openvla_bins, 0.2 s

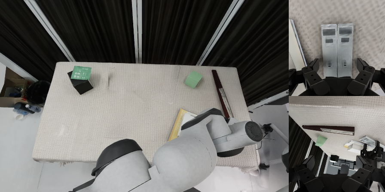R 667 28 712, -83 0 56, -11 98 -16, 85. L 363 238 821, -2 37 93, 83 52 -19, 78. Camera 863, 2 -36 -93

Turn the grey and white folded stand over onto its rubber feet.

126 128 128 129 128 127 255 128 128 128 128 128 128 222
